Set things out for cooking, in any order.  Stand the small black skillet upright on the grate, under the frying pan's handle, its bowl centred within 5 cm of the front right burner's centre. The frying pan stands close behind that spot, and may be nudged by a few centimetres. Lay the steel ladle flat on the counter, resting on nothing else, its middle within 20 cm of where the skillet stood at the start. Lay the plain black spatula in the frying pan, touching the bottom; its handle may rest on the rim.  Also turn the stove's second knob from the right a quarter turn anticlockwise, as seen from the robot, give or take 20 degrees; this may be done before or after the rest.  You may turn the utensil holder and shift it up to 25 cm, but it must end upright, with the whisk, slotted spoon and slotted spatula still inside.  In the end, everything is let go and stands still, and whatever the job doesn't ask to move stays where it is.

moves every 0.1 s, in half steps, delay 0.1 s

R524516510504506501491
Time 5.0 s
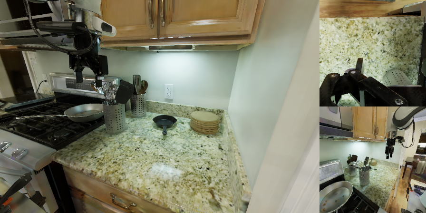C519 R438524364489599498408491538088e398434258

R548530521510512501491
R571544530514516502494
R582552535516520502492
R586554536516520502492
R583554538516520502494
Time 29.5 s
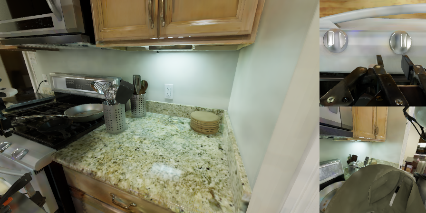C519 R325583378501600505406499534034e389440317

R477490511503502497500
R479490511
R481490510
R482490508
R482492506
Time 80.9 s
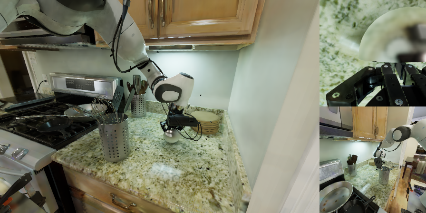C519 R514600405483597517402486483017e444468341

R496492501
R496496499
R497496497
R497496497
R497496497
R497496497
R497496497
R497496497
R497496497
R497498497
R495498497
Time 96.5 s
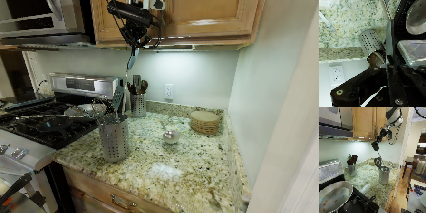C519 R472494402480587545405472512004e410430278

R489480462471494460497
R482482466474492458497
R477486469476492457497
R471494478479488453497
R465502483483486452497
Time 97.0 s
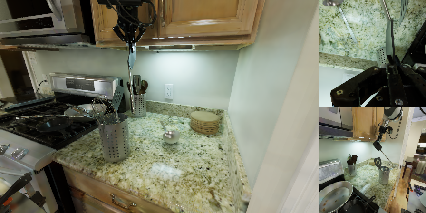C519 R470491398504596527400502510004e406430276

R457512491488484451497
R453518498492482450497
R448522509499478448497
R444526519503474449497
R441530522505472450497
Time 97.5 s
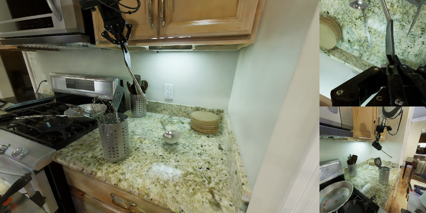C519 R462493400532593520406533497004e401430274

R440532524507472450497
R440532526507470450497
R437532527507470450497
R437532527507470450497
R435530527507468450497
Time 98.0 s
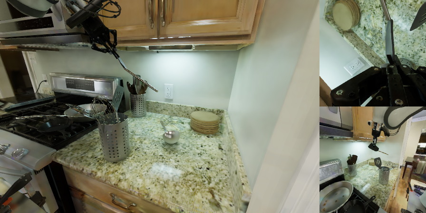C519 R452498406554580526421559484004e395431272

R435532527506468452497
R433534528504468453497
R431540530501468455497
R425546535498466458497
R439544528497472470497
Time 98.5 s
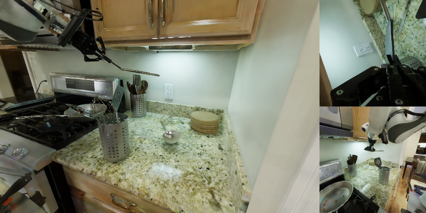C519 R441502413572559538448581473004e390432275

R441554530493474480497
R442560533490476483497
R437568538488474482497
R449556530488480489497
R449560530485484494497
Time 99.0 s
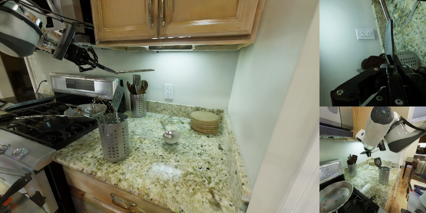C519 R429512420574548547467587463004e390432282

R448562534482486497497
R441570539480484499497
R450562535483486502497
R450570535480488505497
R450574535476488506497
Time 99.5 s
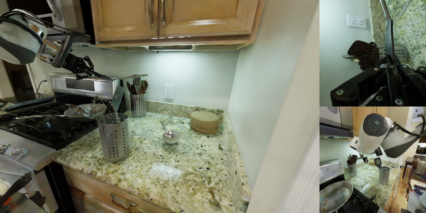C519 R421521424572551548471584454004e394431291

R443582537473488510497
R450572533475488508497
R448574534473488508497
R444578533471486509497
R433586535469486509497
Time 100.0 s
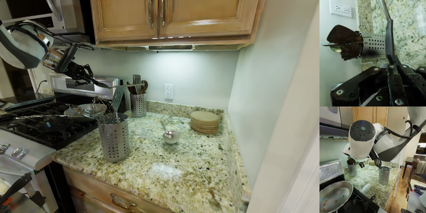C519 R414533430567561543468576443004e404433305

R439574528473486508497
R436576531476486506497
R433576535476484506497
R427580537474484506497
R434568531478484505497
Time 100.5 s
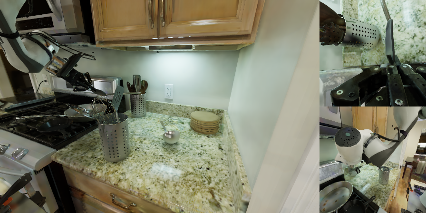C519 R406543436562568539467568434004e410438317

R431568536481484501497
R430566540484482498497
R422568546484480496497
R431560536485482494497
R428558539487482493497
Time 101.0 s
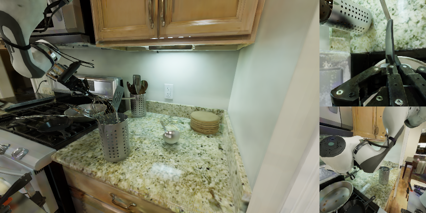C519 R396554443559572538471562427004e414447332

R425554545490480489497
R417554551493478488497
R426548541495480488497
R425552543495482488497
R425554545495482488497
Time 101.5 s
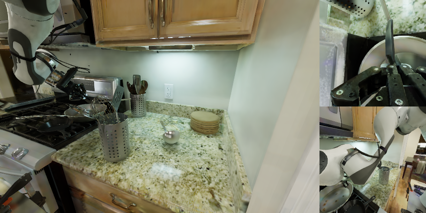C519 R386562451559569541480562425004e411457342

R419558552497480487497
R429550542497482489497
R434560539494484490497
R439562536494486490497
R444562535494486492497
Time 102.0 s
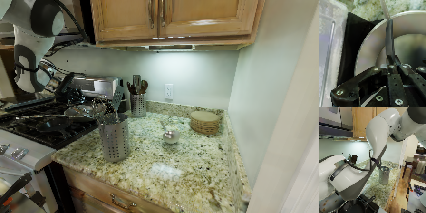C519 R377570459560566545486564424004e405466350

R447560530496488493497
R454544519496488493497
R459538514495490495497
R460532510495490495497
R463528509495490495497
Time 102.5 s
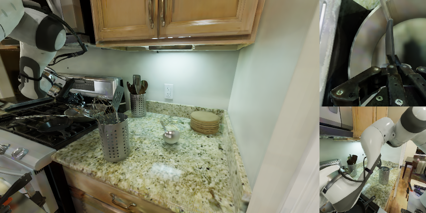C519 R374578464560566546487564424004e402475355

R463526507495490495497
R464526505495490495497
R466520504496490493497
R466520504496488493497
R464520503496488493497
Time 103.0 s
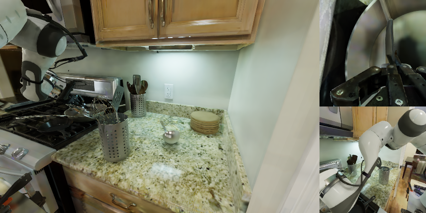C519 R373581466560566545487564424004e400478356

R465520501495488495497
R466518497495490495497
R468518496495490497497
R468516494493490496497
R468516494493490496497
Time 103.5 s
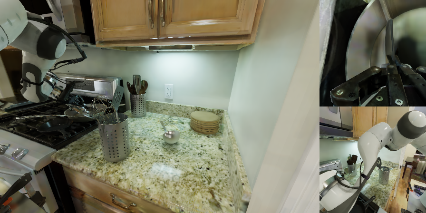C519 R372582467561565546488565425004e399480357

R469516492493490496497
R469516492495490497497
R471514493495490497497
R479508495496494499497
R490504499
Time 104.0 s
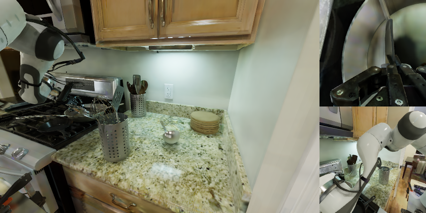C519 R369584466561564547492563423004e397480357

hold
R503498503
hold
hold
hold
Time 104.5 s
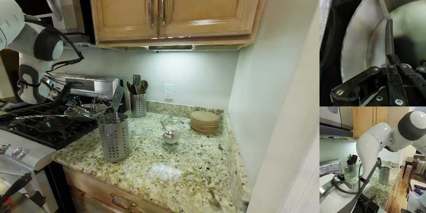C519 R368584466560565547493563422004e396481357

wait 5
R501500496
R501500496
R501500496
R503500497
R501500496
R501500496
R503500497500500500519
R503500497500500500519
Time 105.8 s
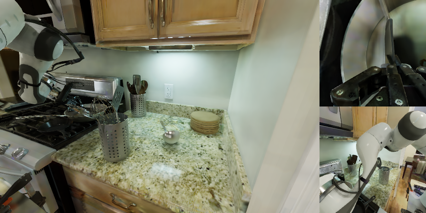C519 R368584466559565547492562422005e397481357

R501500496500500500517
R499496498502500500508
R496494499
R496494501
R496494501
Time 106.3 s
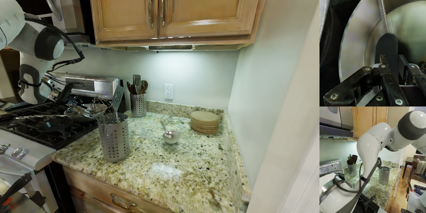C519 R369584466559566547493562422023e397480357

R498498501
hold
hold
hold
R491494496
